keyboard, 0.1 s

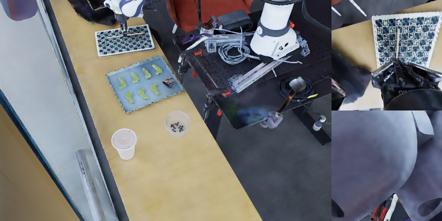R -219 1215 1363, 0 100 1, 19 1 -98, 4. Camera 1241, 0 82 58, 100 0 0

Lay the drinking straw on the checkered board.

> x3
